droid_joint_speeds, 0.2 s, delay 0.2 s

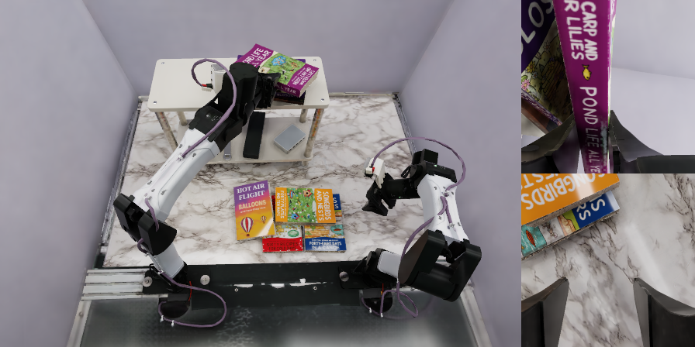R joints -24 71 53 -67 -42 -84, 215 -303 122, 30 59 -75, 89 -46 -1, 64. L joints -38 97 108 -26 -18 -94, 425 1 418, 91 -32 -25, 23 -10 97, 23. Camera -146 52 945, 49 -2 -87, -3 -100 0

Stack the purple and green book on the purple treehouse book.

[0.00, 0.00, 0.00, 0.00, 0.00, 0.00, 0.26, -0.01, 0.00, -0.01, 0.00, -0.01, -0.02, 1.00]
